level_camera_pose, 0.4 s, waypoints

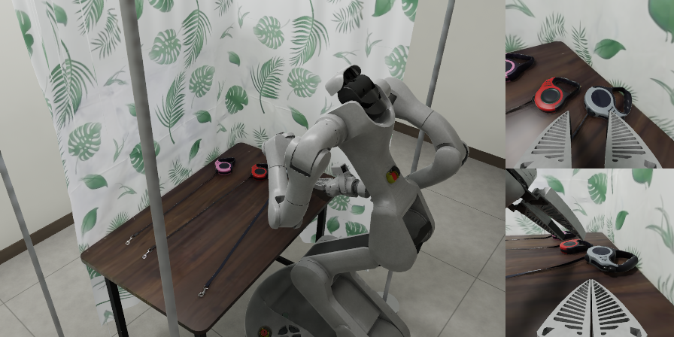R 253 1243 1710, -66 38 65, 70 0 72, 0. L 134 1183 1751, 2 73 68, 96 -20 19, 65. Camera 1283, 0 56 83, 100 0 0
R563811677434538565570500572000 L534796688502573568596480519065

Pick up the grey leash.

R563811678433538565570500572000 L544798695504578563599487510056
